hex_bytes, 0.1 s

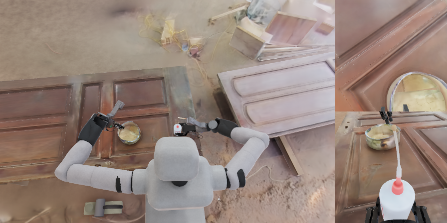R 59 1306 556, -90 42 8, 10 1 100, 53. L -335 1280 577, 20 94 29, 86 -2 -51, 35. Camera 1359, -1 88 47, 100 1 0

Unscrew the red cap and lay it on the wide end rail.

86E7F48F77D080D818D5B8408718067908628757BD
